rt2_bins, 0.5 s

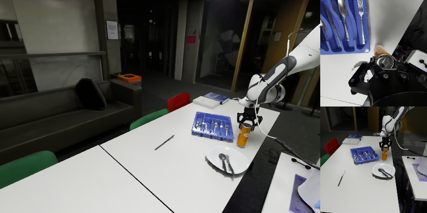R 363 -221 133, 0 -1 -100, -93 -38 1, 59. Camera 190 782 638, 61 -68 -40, -74 -68 3

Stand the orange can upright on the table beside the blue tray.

0 128 128 127 128 128 128 201
